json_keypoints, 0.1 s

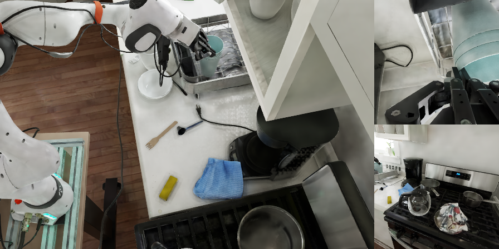R 602 400 225, 63 5 -77, 3 100 9, 6. Camera 473 -337 1136, 3 45 -89, 100 -6 0
{"arm": {"points": [526.0, 394.3, 317.4, 601.4, 387.0, 223.5, 602.3, 412.9, 225.7]}}

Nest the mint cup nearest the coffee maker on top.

{"arm": {"points": [526.6, 395.6, 313.3, 602.5, 382.0, 218.1, 602.4, 431.2, 223.8]}}
